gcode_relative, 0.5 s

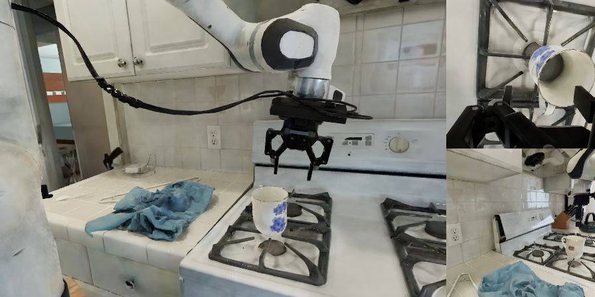R 488 -186 180, -3 15 -99, -41 90 15, 67. Camera -29 -453 377, 72 66 -22, 67 -74 -6

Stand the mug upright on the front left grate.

G91 G1 X-0.7 Y-0.6 Z0.0 A0.0 B0.0 C0.0 S66.7
